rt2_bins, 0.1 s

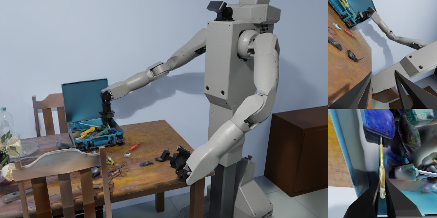R 505 -659 72, 2 6 -100, 97 -22 0, 12. L 500 98 177, -48 -87 12, -35 31 89, 52. Base. Head -23 60. Camera 1379 1114 894, -58 -74 -34, -79 61 0

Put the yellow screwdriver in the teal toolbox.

0 129 128 128 128 128 128 255 128 128 128 128 128 128 102 128 128 128 128 128
